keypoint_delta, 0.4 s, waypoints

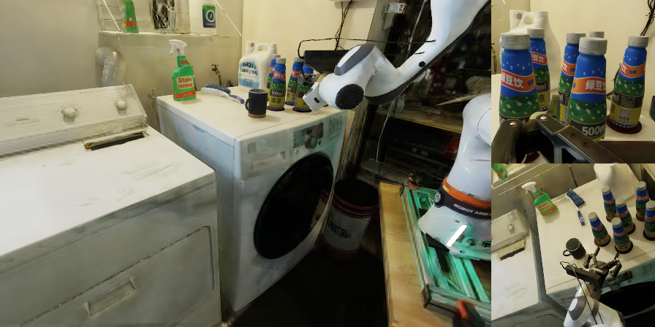R 272 141 961, 0 0 100, 100 -4 0, 88. Camera 308, 2 49 87, 100 -4 0

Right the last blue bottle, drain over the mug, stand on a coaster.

done
